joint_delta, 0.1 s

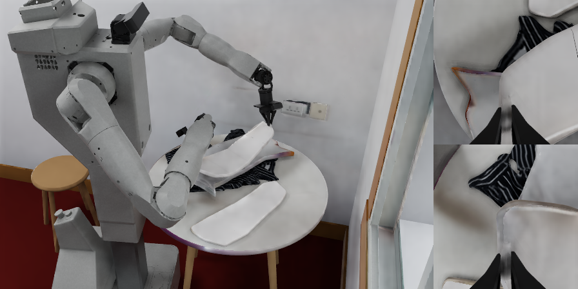R joints -49 -32 79 117 17 -27 85, 302 65 193, -28 20 -94, 60 80 -1, 9. L joints 73 68 -93 -89 39 37 44, 609 368 200, 18 -30 -94, -86 -51 0, 9. Camera 554 -1477 1336, -8 82 -56, 100 10 0

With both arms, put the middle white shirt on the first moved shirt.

R488601538450513441481491 L495541486532476436540491
